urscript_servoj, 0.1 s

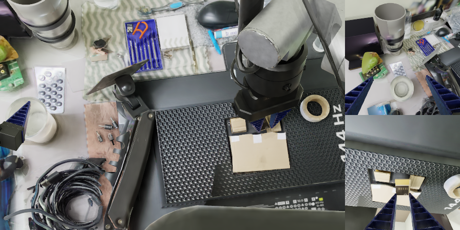R joints -74 -38 74 -74 -86 88 -58, 331 -148 82, -25 -7 -97, 36 -93 -3, 26. L joints 25 37 26 -141 57 60 95, 334 318 223, 76 -23 -61, -26 -96 3, 103. Camera 144 25 896, 24 1 -97, 3 -100 0
servoj([-1.2937, -0.6563, 1.2947, -1.2931, -1.5091, 1.5413, -1.0171]) # right
rq_move(192) # right
servoj([0.4437, 0.6479, 0.4512, -2.4696, 0.9944, 1.0386, 1.6643]) # left
rq_move(0) # left

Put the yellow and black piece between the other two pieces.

servoj([-1.2987, -0.6231, 1.2871, -1.2246, -1.5275, 1.5514, -0.9884]) # right
rq_move(218) # right
